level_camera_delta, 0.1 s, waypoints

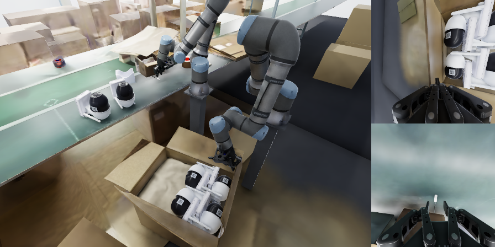R -213 709 1395, -27 94 21, -61 0 -79, 44. L 257 867 611, 37 91 -17, -82 41 40, 0. Camera 756, 0 66 75, 100 0 0

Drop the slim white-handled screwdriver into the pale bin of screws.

R498505502499500500483 L501500500500500500500
